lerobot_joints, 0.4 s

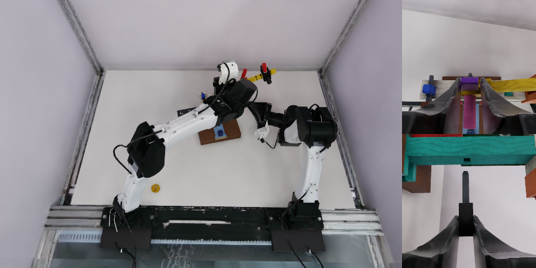R joints -2 132 51 83 -74 -88, 454 -167 102, 30 95 1, 0 0 100, 16. L joints -53 120 108 -23 -62 -30, 430 -27 256, 94 23 -26, 23 -97 -1, 20. Camera -185 27 990, 49 1 -87, 1 -100 -1
{"right_j1.pos": -1.6, "right_j2.pos": 131.8, "right_j3.pos": 51.1, "right_j4.pos": 82.8, "right_j5.pos": -73.7, "right_j6.pos": -87.6, "right_grip.pos": 18, "left_j1.pos": -52.9, "left_j2.pos": 120.2, "left_j3.pos": 108.4, "left_j4.pos": -22.9, "left_j5.pos": -61.8, "left_j6.pos": -29.8, "left_grip.pos": 23}

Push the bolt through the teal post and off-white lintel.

{"right_j1.pos": -0.4, "right_j2.pos": 132.4, "right_j3.pos": 50.5, "right_j4.pos": 85.8, "right_j5.pos": -72.5, "right_j6.pos": -86.1, "right_grip.pos": 0, "left_j1.pos": -52.9, "left_j2.pos": 120.2, "left_j3.pos": 108.4, "left_j4.pos": -23.0, "left_j5.pos": -61.8, "left_j6.pos": -29.8, "left_grip.pos": 0}
